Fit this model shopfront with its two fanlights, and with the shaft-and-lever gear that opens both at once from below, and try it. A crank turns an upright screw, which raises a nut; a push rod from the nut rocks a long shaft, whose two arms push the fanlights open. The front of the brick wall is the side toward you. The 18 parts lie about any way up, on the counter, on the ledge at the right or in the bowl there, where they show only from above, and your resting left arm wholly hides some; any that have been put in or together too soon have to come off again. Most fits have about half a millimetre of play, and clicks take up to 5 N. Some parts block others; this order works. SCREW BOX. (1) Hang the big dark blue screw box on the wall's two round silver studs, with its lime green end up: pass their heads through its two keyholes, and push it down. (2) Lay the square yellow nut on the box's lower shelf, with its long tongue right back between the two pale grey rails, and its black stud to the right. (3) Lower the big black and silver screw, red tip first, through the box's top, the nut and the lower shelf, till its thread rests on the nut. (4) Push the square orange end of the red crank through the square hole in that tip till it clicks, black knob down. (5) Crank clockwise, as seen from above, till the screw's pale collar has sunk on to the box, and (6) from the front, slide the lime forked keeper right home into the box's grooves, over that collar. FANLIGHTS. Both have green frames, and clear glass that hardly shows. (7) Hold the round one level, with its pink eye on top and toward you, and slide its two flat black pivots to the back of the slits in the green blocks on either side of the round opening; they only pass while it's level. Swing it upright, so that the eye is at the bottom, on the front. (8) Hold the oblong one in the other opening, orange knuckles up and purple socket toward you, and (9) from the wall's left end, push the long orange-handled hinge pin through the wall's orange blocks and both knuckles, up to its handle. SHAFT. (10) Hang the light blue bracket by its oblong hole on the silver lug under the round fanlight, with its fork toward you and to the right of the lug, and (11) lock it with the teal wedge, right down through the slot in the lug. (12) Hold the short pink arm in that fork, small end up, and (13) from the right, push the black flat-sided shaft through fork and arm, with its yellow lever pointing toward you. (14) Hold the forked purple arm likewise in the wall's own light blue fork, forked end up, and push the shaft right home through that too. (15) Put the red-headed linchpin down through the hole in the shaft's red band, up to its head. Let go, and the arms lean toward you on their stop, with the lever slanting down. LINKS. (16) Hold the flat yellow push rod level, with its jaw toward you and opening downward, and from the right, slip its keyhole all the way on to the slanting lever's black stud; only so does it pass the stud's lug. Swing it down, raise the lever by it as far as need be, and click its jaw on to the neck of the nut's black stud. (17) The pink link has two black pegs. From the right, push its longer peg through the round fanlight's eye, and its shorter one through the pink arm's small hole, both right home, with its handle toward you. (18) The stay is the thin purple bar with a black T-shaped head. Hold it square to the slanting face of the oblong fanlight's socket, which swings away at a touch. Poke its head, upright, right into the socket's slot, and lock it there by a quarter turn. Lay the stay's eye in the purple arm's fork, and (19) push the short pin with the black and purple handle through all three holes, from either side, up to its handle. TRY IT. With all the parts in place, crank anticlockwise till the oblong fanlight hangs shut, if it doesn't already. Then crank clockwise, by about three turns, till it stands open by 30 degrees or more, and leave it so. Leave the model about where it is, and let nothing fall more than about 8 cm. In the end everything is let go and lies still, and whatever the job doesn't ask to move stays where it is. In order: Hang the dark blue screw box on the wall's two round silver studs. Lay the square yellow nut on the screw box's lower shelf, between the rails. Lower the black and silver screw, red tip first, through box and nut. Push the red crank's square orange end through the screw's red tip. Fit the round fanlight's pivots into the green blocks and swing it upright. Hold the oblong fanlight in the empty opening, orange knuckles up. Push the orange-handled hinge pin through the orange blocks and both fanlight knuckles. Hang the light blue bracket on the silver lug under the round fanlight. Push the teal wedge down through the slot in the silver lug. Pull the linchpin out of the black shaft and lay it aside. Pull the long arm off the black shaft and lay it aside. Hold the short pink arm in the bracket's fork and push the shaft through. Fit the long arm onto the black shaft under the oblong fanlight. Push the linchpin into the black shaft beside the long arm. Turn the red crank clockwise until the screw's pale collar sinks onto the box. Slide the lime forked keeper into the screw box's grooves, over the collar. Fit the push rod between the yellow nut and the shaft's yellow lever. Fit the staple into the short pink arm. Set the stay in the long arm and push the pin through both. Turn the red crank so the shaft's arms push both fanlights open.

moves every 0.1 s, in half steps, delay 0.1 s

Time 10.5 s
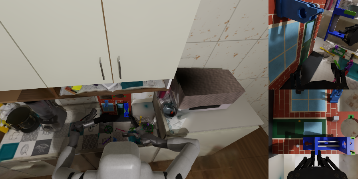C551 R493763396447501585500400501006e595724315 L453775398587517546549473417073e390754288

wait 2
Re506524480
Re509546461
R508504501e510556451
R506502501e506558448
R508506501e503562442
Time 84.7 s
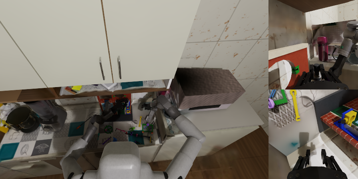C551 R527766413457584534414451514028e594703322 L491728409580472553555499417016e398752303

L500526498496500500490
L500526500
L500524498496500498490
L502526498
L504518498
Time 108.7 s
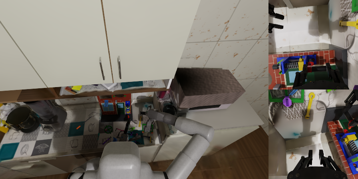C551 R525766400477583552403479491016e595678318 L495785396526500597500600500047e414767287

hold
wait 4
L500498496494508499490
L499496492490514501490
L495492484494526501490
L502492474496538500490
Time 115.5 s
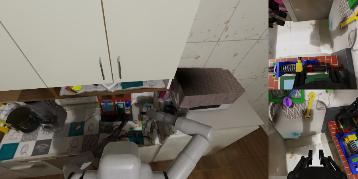C551 R525766400477583552403479491016e595678318 L492785402554499584502600501048e402760293

L500500500500500500508
L504504496
L504504496
L504504496
L504504496
L504504496
L501502492
L497502486
L490502477
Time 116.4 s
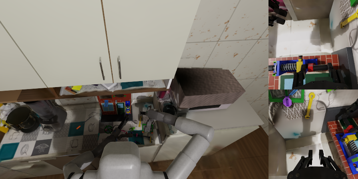C551 R525766400477583552403479491016e595678318 L491784402553498585502600501056e401760292

L486504473
L486504471
L486502471
L494500481
L499500492
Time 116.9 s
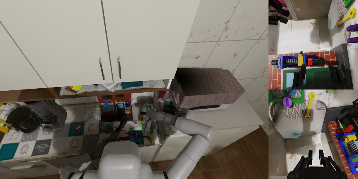C551 R525766400477583552403479491016e595678318 L488785397554499584501600501056e398759289

hold
hold
hold
hold
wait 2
L490504497490502497477
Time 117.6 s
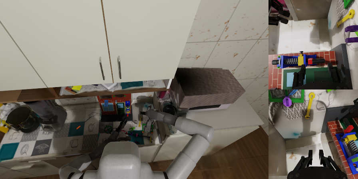C551 R525766400477583552403479491016e595678318 L488785396554499584501600501056e397758288

L478508496480502496477
L460508493467500491486
L453508488455500486500
L445506483453500484500
L441504481453498484500
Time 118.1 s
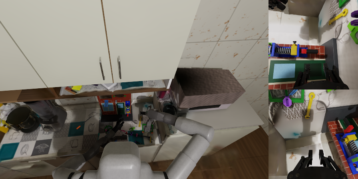C551 R525766400477583552403479491016e595678318 L480788394555519582510595471034e389753285

L438504477453496482500
L436500475454494480500
L430502472454492480500
L426500472454490480500
L422502469453488482500
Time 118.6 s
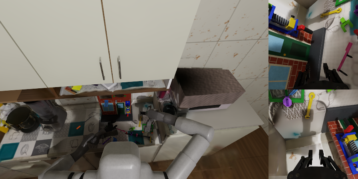C551 R525766400477583552403479491016e595678318 L461790386557545569531565431034e376740279

L418504467455486482500
L419508465453486484500
L419512465453486484500
L428514472453486486500
L434522474453486488500
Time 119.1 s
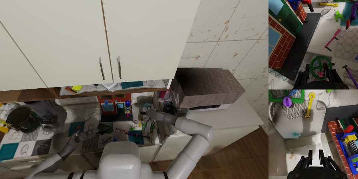C551 R525766400477583552403479491016e595678318 L442793376558563551548523416034e369729275

L459518487461488491500
L474520494464490493500
L501520506480494494500
L515524517
L515514509
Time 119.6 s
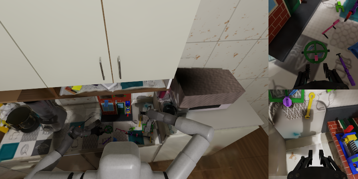C551 R525766400477583552403479491016e595678318 L437799375559571539555500416034e369729277

L506504502
hold
hold
L509510507
L519520512498500502500
L525524512
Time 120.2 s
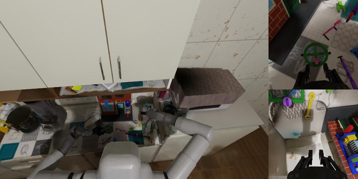C551 R525766400477583552403479491016e595678318 L439801376558572538555500417034e371733279

L525522514
L517518511498500500484
L511512507498500500484
L508506505500500500472
L506506502500500500480
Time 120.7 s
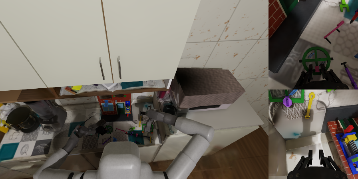C551 R525766400477583552403479491016e595678318 L443805379558572538555499416009e374737282

L504504502500500500492
L502504500500500500492
L500504498500500500492
hold
L500504498
hold
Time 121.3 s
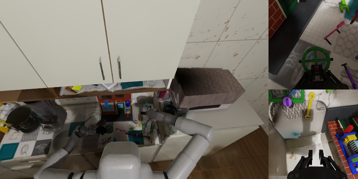C551 R525766400477583552403479491016e596679318 L444805379558572538555500416009e374737282

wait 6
R481500488501504510515 L500484498
R464502475502508520515 L500466498
R438500453501512534510 L506442502499498492492
R421496441500518544500 L513426509501494484492
R416486429502520548500 L553418511499488468492
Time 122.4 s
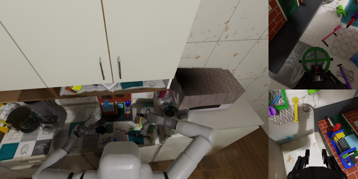C551 R514764393465574557410457500031e599683316 L445797378561570538557495418009e375738282

R416480423502520550500 L592414508494482455492
R428482426502516548500 L614412508492484449492
R441488435504514545500 L618412508492486449492
R463502463503512534500 L604418509492488453492
R477512484502506524500 L590422506492492457492
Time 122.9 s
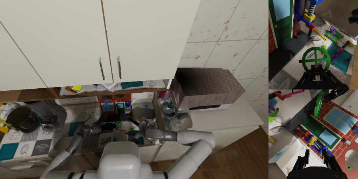C551 R497760379448553567435424510031e603692314 L471778380579544543559462429009e381747281

R486516505501504512500 L562440507495496469492
R487518515 L544454506498498478492
R487508513 L520470506501498488492e520518500
R494502505 L506484504e512510499
L500488502
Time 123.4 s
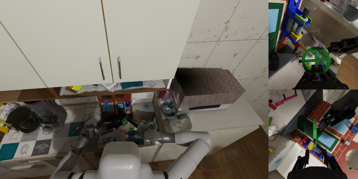C551 R495763381447550568440421510031e601697316 L480771380584532544554450433009e389754281

L500486502
L500486502
L502486502
L500490502
L500494502
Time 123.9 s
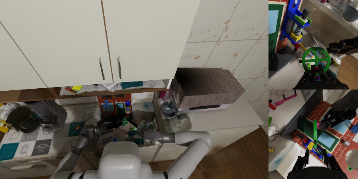C551 R495763381446550568440421510031e601697316 L481769380584531544554450432009e389755281

L500496502
hold
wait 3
R493506507
R487512517
R484514521
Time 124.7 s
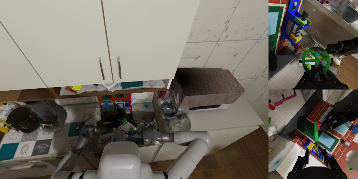C551 R494763382446550568440421510031e600697317 L481769381584531544554450432009e389755281

R484514521502498500500
R484514521
R484516519
R487512515500500498485
R489510511500500498485
